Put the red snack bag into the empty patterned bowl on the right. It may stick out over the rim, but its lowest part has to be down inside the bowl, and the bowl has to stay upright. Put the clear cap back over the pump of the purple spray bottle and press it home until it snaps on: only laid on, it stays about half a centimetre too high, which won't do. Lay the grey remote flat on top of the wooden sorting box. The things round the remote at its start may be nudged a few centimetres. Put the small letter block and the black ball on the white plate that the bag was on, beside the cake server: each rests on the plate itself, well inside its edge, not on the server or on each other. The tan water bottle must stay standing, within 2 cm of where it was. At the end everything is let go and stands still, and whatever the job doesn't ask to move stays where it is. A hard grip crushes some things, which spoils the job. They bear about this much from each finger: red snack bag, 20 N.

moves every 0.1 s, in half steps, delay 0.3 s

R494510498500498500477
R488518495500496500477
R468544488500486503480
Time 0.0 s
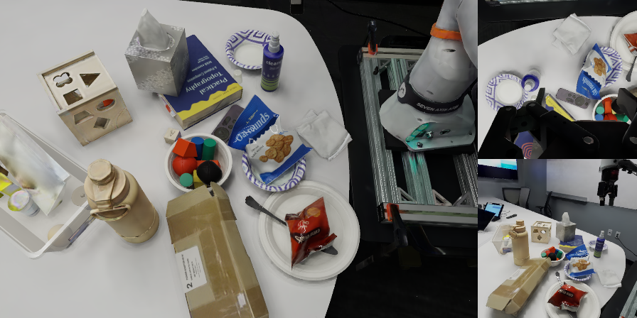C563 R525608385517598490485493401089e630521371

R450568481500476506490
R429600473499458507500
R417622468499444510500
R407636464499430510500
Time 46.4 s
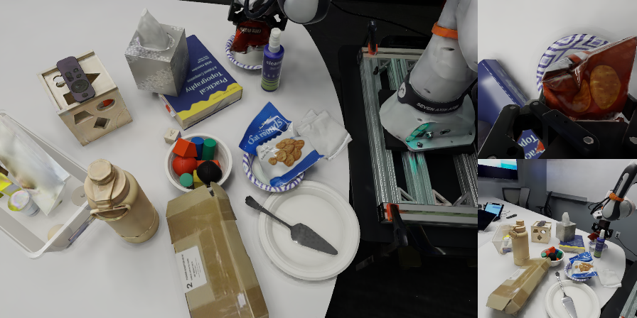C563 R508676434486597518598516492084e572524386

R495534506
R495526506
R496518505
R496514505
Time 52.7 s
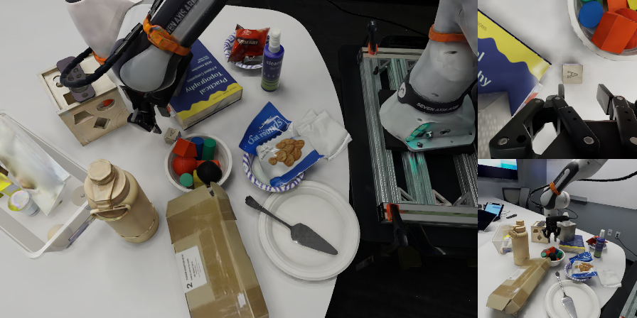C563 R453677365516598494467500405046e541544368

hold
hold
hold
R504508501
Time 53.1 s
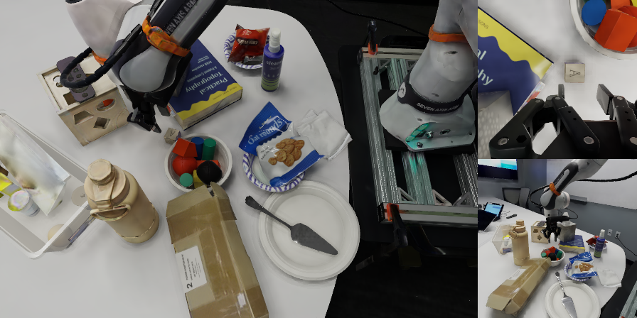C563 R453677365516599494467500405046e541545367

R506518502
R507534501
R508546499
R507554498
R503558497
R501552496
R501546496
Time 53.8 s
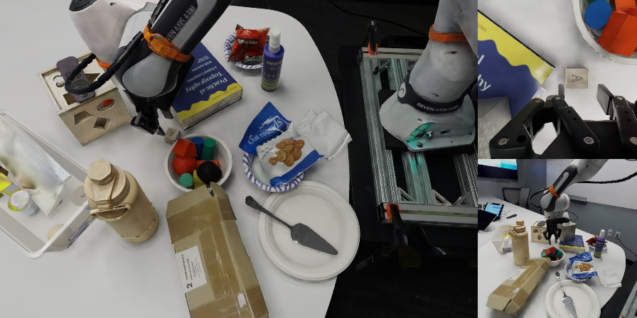C563 R455682365519598495467501405046e539547367

R500536494498498506500
R498528493498498506500
R498518493496498505500
R498510493496498505500
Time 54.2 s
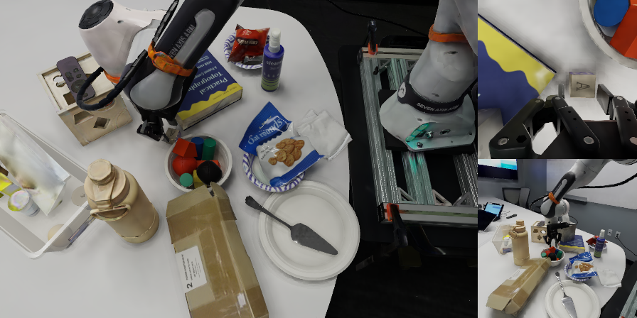C563 R456690366519598496468502405046e537550367

R495506493496498505500
R495504493496498505500
R495504493496498505500
R495504493496498505500
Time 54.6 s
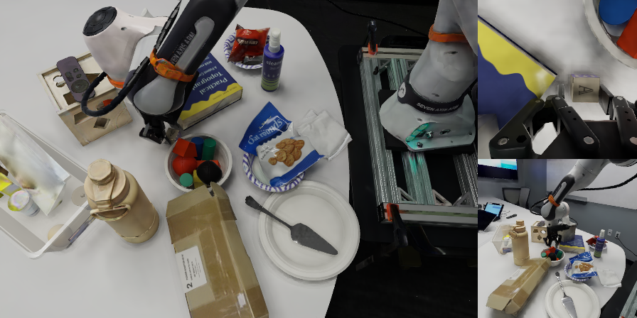C563 R456692366519598496468502405046e536551367

R498504493496498505460
R500504494496500505460
R504502498496500502460
R506502500497500500467
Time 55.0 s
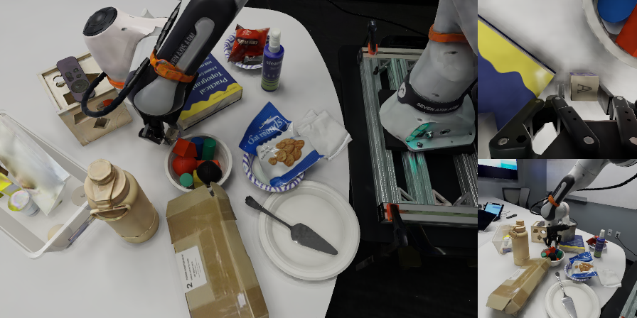C563 R455692365517598496468502405043e536551367

R507500501497500500469
R507500501498500499469
R507500501500500500469
R506502500
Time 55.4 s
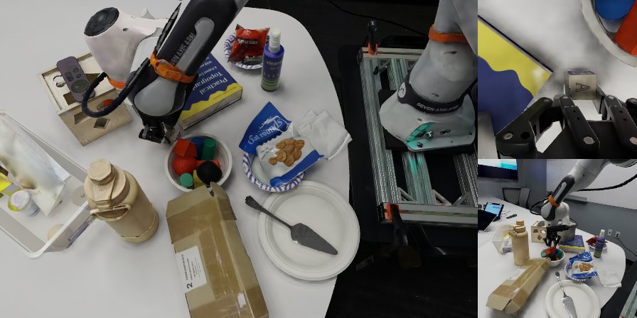C563 R455692365517598495468500405031e536551367

R506502500
R506500500
R506500500
R506502500
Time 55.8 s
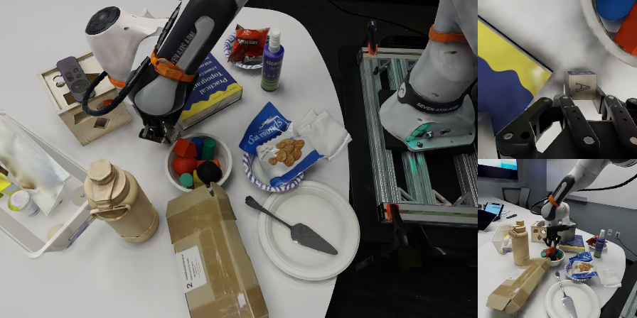C563 R455692365516599494468500405031e536551367

R506502500
hold
hold
hold
hold
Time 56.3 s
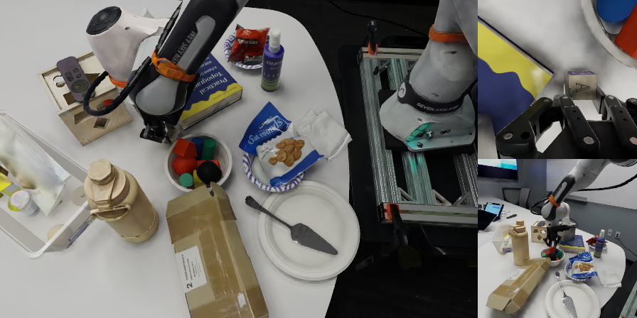C563 R456692365516598494468500405031e536550367

hold
R499490502
R497478500
R493456502
R490434502
R487392499
R487356499
R498342493501498498490
R509340489503496500490
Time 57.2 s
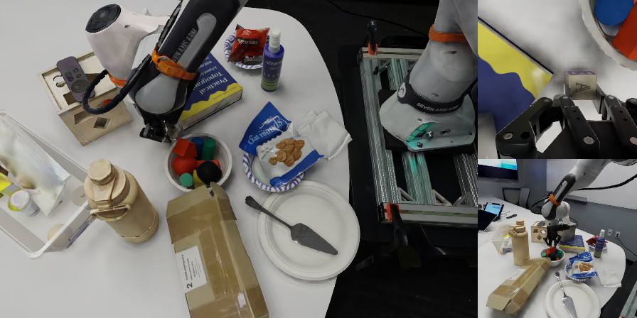C563 R456689364516598494468499405031e538548367

R544368474503492500490
R577396460506490500490
R616434442506488500490
R645458427507486498490
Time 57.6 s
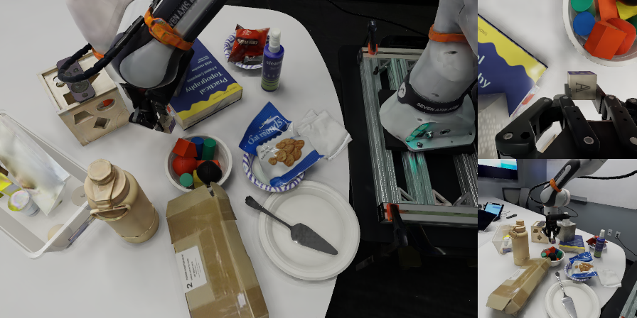C563 R455669361516598492470497405031e546539367

R657474419507486501490
R659480418506486505490
R657482419506486508490
R656480421506486508490
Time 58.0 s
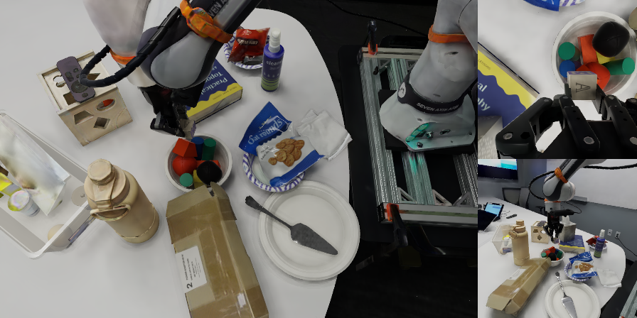C563 R475664349520598494478498402031e558530365

R652478422505486510490
R647478421505486510490
R639486422502490510490
R633496420502492510490
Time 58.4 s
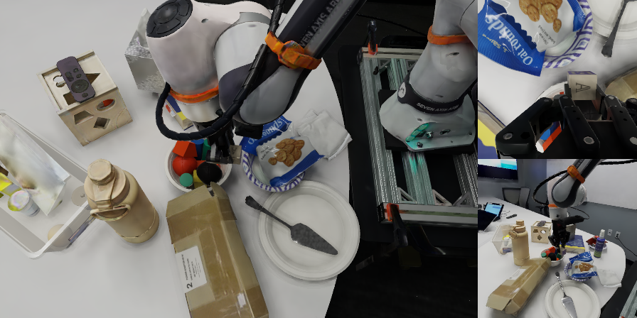C563 R500666335521598496487499401031e572523363

R608524430501498508490
R588550438499502507490
R552574458498506506490
R525592468499506504490
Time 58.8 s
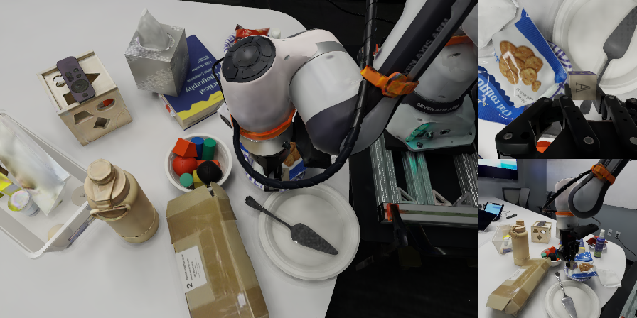C563 R524669323520598500496501400031e581520361

R500584476497508503490
R486572477499508502490
R478554476499506502490
R474540472497506503490
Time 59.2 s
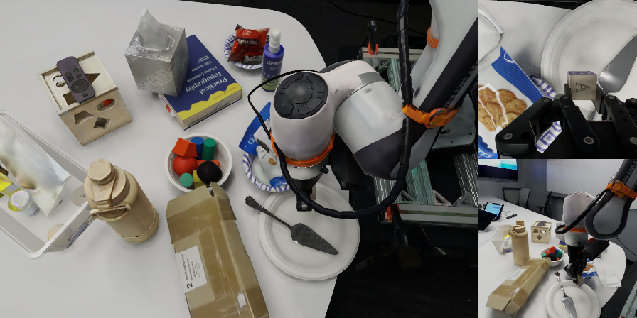C563 R535681320518598500496501400031e579521357

R470528471497506503490
R467522471497506503490
R467514471
R467506471
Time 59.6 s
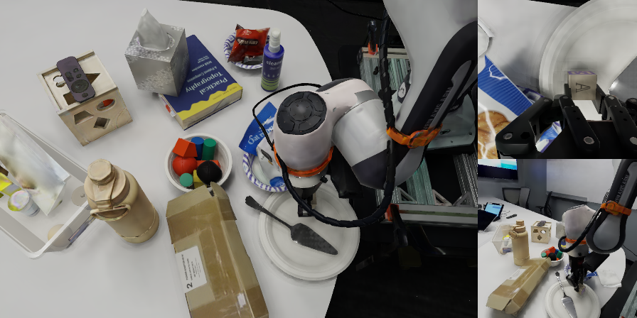C563 R536689321518598500496501400031e571525354

R468500472
R467498474
R467498474
R473500476
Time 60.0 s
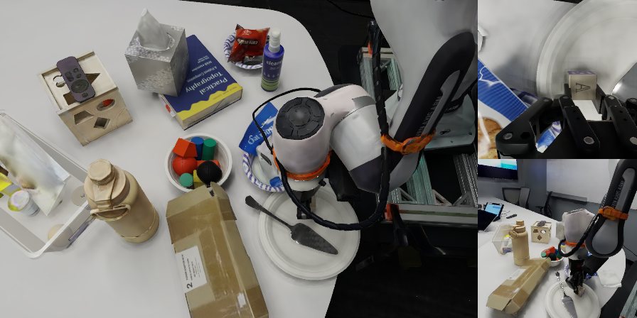C563 R536691320519598500495501400031e568526352

R483502486500502500518
R492502493500500500518
R500500500501500498518
R503498503501500498511
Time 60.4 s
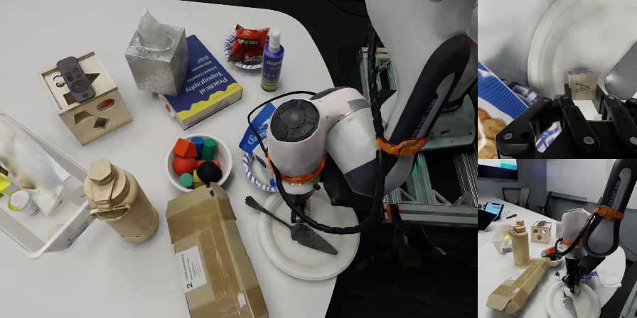C563 R532691317517599498493499400031e567527352

R503498505
R503496505
R503496505
R503496505
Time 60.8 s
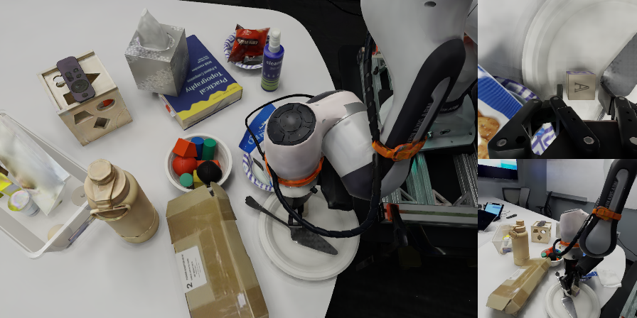C563 R532691316517599498493499400049e566528352

R503496505
R502496504
R500496503
R500496503
R499496502
R499496502
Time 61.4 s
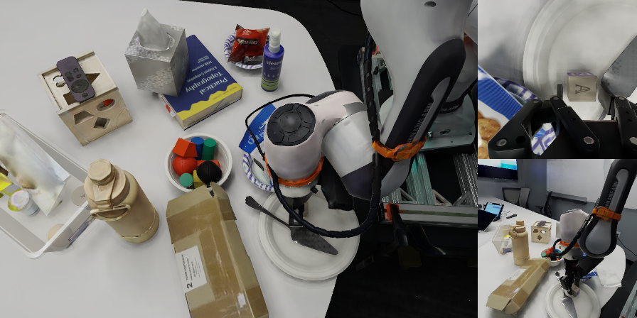C563 R532692317518598498493500400049e566528352

hold
hold
hold
hold
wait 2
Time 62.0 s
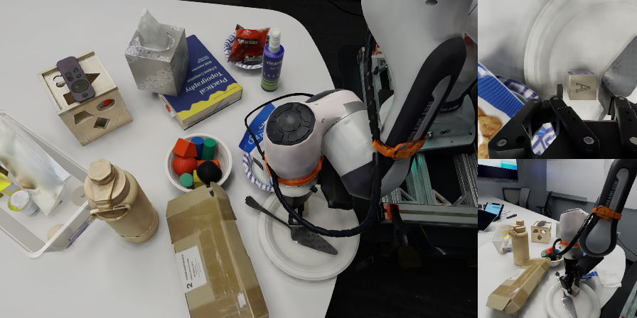C563 R532691317518598499493500400049e567527352

R500490500
R499478502
R493462502
R486446504500504503500
R458434514500516506500
R434426525502526507500
R399420537505544510519
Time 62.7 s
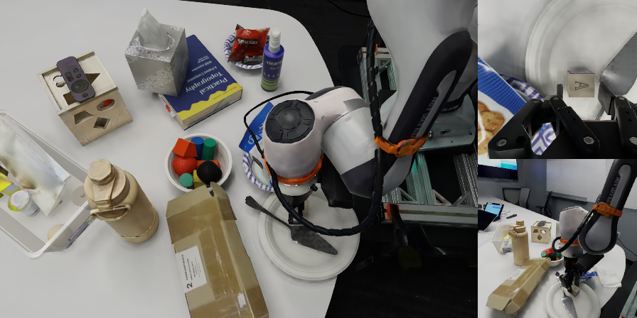C563 R531687317518598499493500400049e570525354

R373418546505560512519
R353420550507572514516
R349424552508578515507
R350430550507576514500
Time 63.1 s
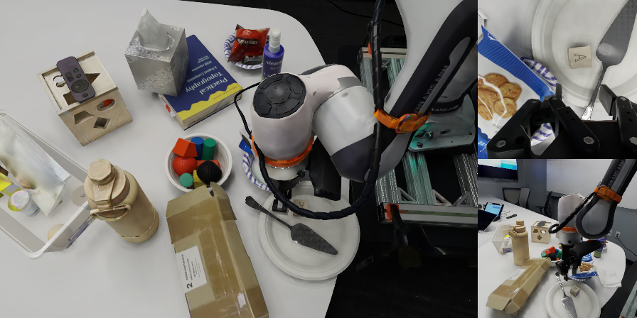C563 R519676321512599498474501404061e576522358

R354436546505572512500
R375452537505556510500
R392468530503542505500
R425506517503526503500
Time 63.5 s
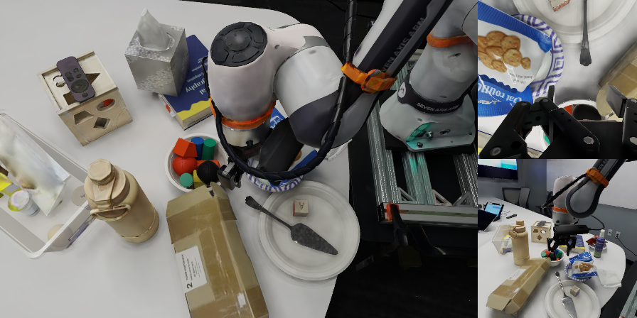C563 R497663330503600498438500421068e578520362

R447538507503516500500
R467558501503508497500
R477566496
R476552495
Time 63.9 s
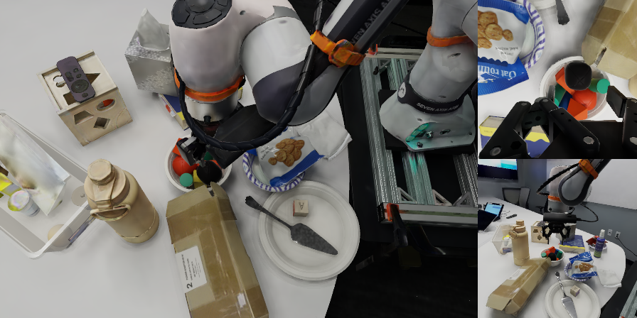C563 R485658334499600500425499434068e576521363

R476538495
R476526495
R477520493
R477518493
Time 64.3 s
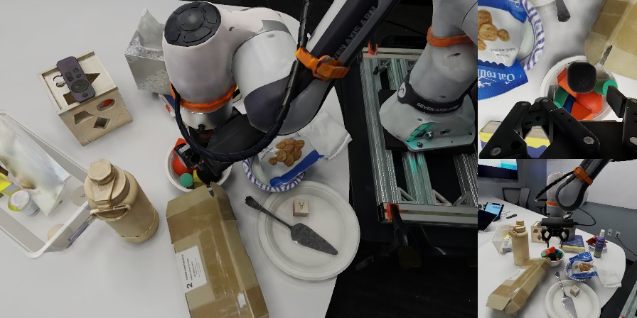C563 R485664335502600501424502435068e572523362

R478518494
R483518496
R487514497
R493508496
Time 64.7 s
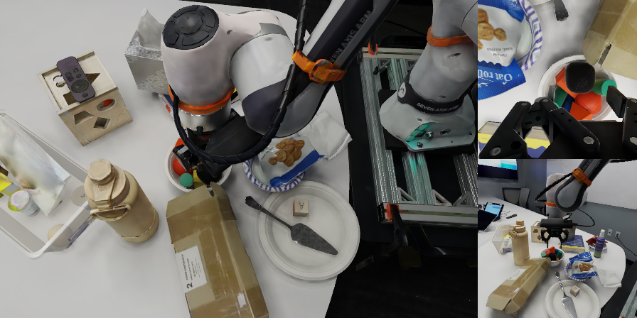C563 R484664334501600501424501435068e570524361

R498502496
R501498496
R503496497
R503496500
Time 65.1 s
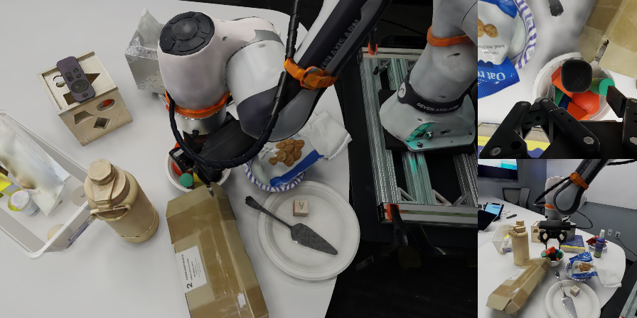C563 R482666334500600501423501436068e568525361

R503496503
R503496503
R503496503
R504496501
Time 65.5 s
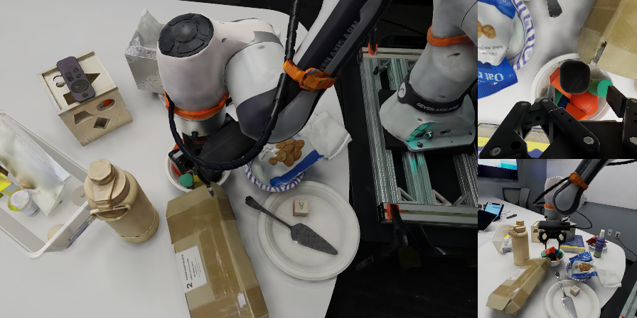C563 R482666334500600501424500436068e567525360

R504496501
R504496501
R503508500
R503518500
R503536500500502500500
R502550501
R502562501
R502568501
R500566500
R500562500
R497552500
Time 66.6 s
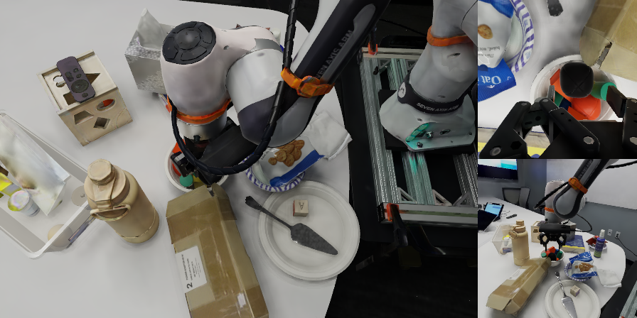C563 R482672334500600501424500435068e564527359

R496546499
R496532499
R494524498
R494516498
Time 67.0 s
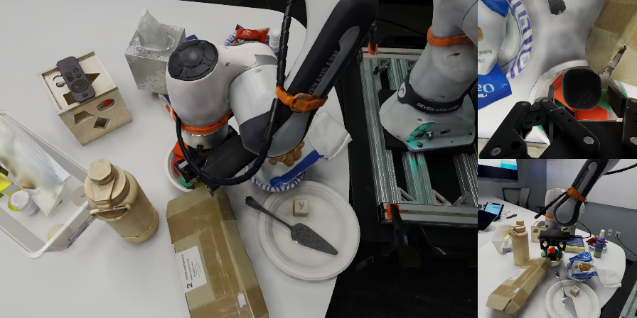C563 R483679334500600501424501435068e560529358

R493514499
R493512499
R493514499
R494514498500504500460
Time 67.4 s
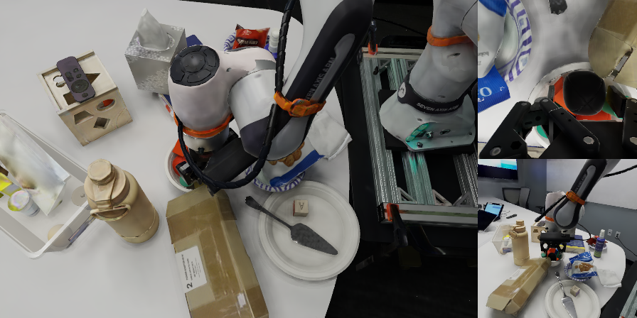C563 R483680334500600501424500435068e559530357

R494512498498504499460
R496508499498504499460
R497502497499504502460
R500500497499502502460
R503500497498502499462
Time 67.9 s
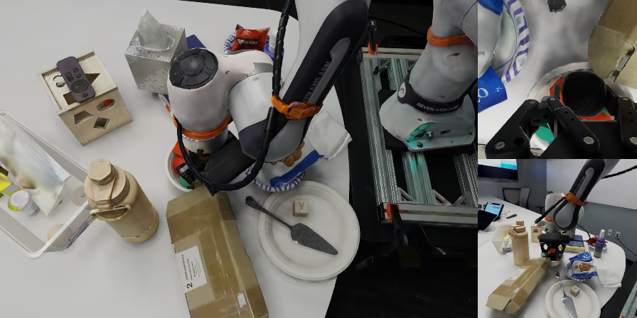C563 R482682334500600501424501436046e558531357

R503500497498502499462
R503500497498502499462
hold
hold
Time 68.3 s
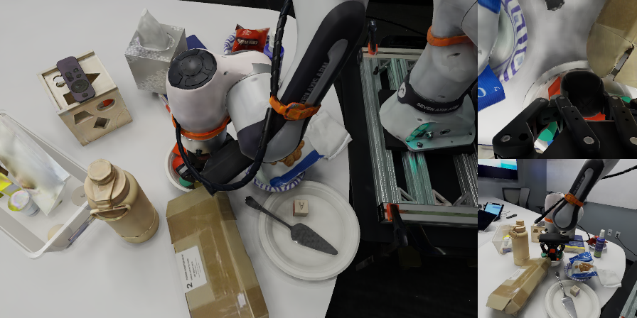C563 R482682334500600500423500436038e557532357

hold
R497492503
R493484508
R490468512
